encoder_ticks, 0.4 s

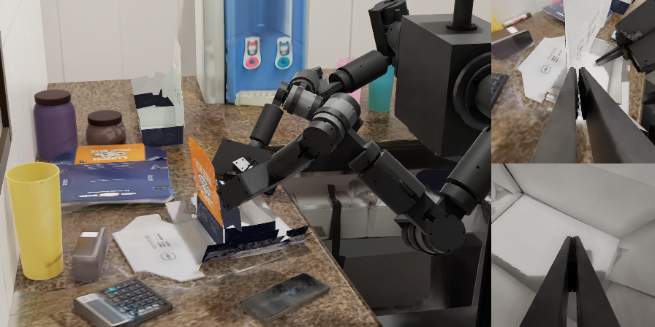R joints 164 -114 13 46 45 -57 -148, 544 86 28, 50 44 -75, 66 -75 0, 0. L joints -136 -72 110 -94 -62 87 18, 556 254 142, 36 -68 -64, -83 -54 10, 2. Camera 801 1649 796, -18 -91 -38, -98 19 0
3916,753,2194,2577,2561,1402,369,0,499,1231,3295,982,1342,3032,2258,2

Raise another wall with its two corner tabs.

3923,743,2194,2560,2572,1394,365,0,330,1196,3284,1389,1177,3109,2671,0
